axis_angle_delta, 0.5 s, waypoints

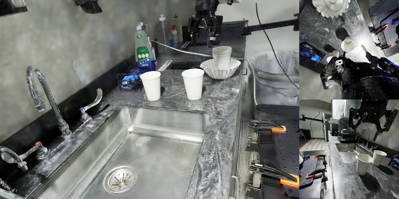R 395 -223 215, 13 17 -98, -77 64 1, 79. Camera 267 525 418, 40 -79 -47, -92 -37 -16

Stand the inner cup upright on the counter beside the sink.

done
